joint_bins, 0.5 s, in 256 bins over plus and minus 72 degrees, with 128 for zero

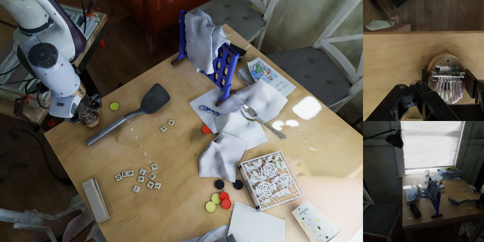R joints -52 15 8 -157 -11 171 3, 284 -246 17, -1 2 -100, 57 82 1, 52. Camera 727 -548 820, -13 43 -89, 96 29 0

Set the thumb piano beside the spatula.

128 128 128 128 128 128 128 34
